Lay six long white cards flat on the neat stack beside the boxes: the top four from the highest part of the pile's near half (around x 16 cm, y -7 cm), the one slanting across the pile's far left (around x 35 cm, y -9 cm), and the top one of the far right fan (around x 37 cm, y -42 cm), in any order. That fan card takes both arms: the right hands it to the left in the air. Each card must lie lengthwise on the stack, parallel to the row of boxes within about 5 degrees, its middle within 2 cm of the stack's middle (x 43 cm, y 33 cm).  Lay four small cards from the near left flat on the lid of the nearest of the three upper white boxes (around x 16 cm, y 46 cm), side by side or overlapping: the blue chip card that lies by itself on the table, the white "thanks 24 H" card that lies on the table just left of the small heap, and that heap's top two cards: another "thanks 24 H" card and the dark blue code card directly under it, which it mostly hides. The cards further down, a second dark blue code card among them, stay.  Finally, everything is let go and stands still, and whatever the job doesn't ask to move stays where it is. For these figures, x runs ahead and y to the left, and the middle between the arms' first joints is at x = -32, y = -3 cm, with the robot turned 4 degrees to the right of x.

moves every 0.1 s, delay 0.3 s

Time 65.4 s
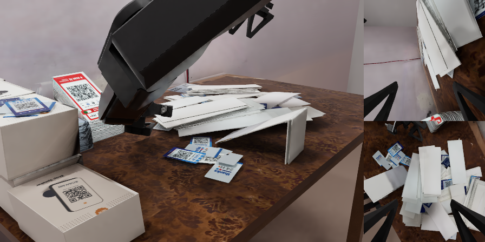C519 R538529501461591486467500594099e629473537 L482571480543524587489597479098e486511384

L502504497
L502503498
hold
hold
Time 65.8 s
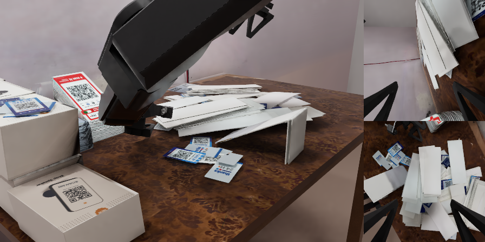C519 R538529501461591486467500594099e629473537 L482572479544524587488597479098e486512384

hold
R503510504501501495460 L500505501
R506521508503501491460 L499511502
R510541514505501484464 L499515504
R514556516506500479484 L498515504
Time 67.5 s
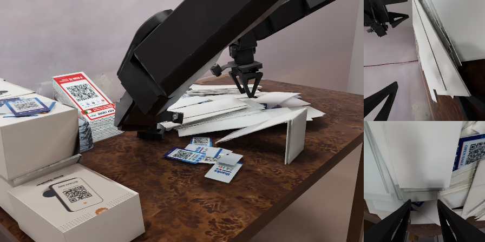C519 R548576516514599505470500595049e607486530 L489578490544524587489597479098e492517396

R497502498 L498498503
R494502497 L498497502
R491502495 L498497502
R490502494 L498497502
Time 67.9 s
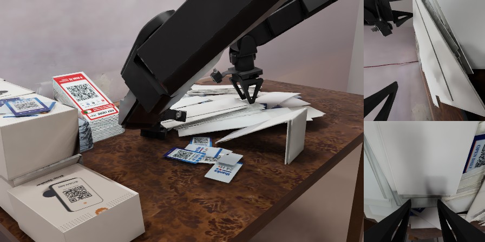C519 R549580515515599505470500595049e604487528 L490578492544524587489597479098e493517398

R491502495 L499498501
R492502496
R495502497
R498502497
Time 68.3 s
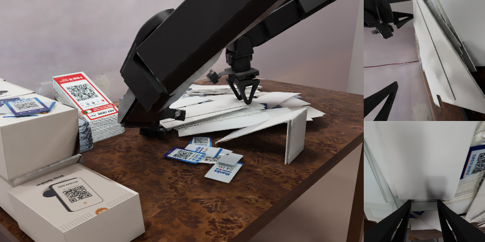C519 R545580514514599505469500595049e602488527 L489578493544524587489597479098e493517398

R502493498
R504483499e503485506
R503473498498499502540e509479509
R502467502500499504540
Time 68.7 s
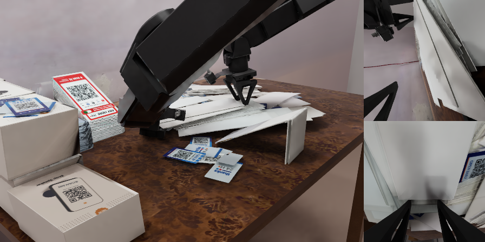C519 R545580514515599505470500595049e601486527 L489578493544524587489597479098e493517398

R499457493497500511538
R493445483493498518518
R488430478492497524508
R487425478492498525500
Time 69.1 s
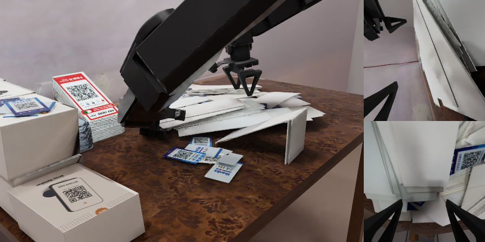C519 R545569513510599503471500596092e607480531 L489578493544524587489597479098e493517398

R491431476492497523500
R492437478494497521500e534493506
R495453483495498515500e524499503
R496468487496498511500
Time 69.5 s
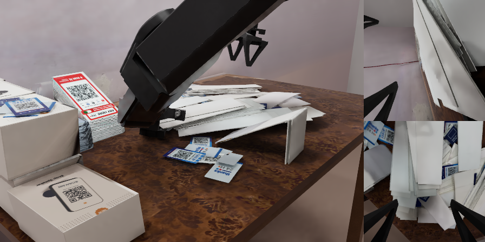C519 R540543506477597492469500595099e620473536 L489578493544524587489597478098e493517398

R501490491498499504500
R503497495
R502499497
R502500498
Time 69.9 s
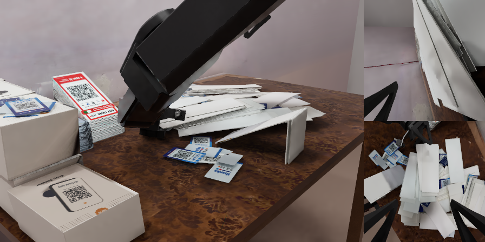C519 R537529503462592488468499595099e627470537 L489578493544524587489597478098e493517398

R502500498
R502500499
R502500499
R502501499
R501501498
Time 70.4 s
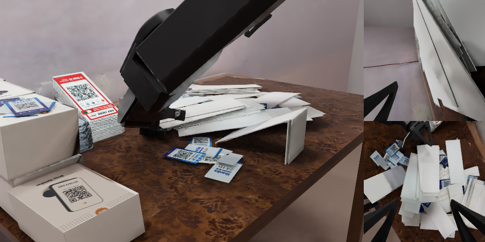C519 R538528502462592488468499595099e628470537 L489578493544524587489597478098e493517398

R501502499
hold
hold
hold
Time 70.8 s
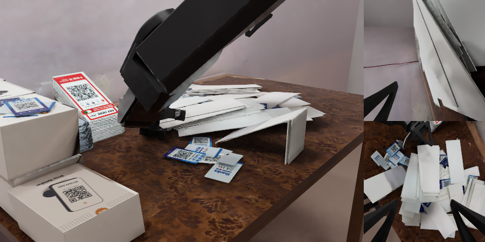C519 R538528502462592488468499595099e628470537 L489578493544524587489597478098e493517398

hold
L500500500500500500460
L500500500500500500460
L500500500500500499460
L500500501500500500465
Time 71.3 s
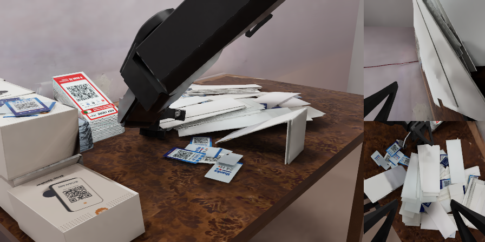C519 R538529502462592488468499595099e628471537 L489578493544524587489597478086e493517398

L499499501500500500481
L500499500500500500493
hold
hold
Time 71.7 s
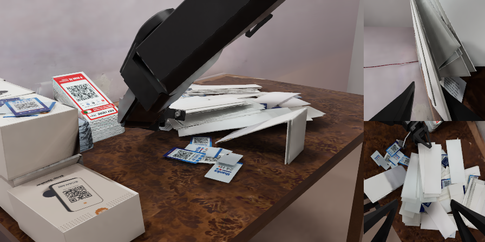C519 R538529502462592488468499595099e628471537 L489578493544525586489597478029e493517398

hold
L499494497503500499500
L499489493504500498500
L499487487505501496491
L499485484506501496491
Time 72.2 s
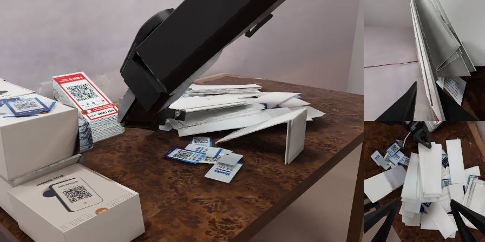C519 R538529502462592488468499595099e628471537 L489578493544524587488597479029e492516397

L504491482506503496494
L510494479506506495500
L511497479504506496500
L510497479503505497500
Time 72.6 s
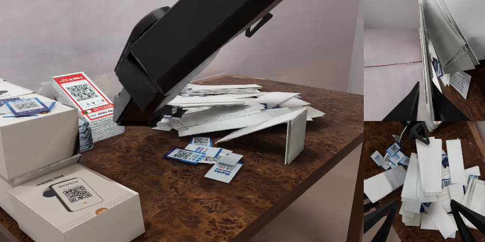C519 R538529502462592488468499595099e628471537 L489572488548516586491599486020e491516393

L509496479503505497500
L510497482503505497500
L507498490502502498480
L503499496501500499480
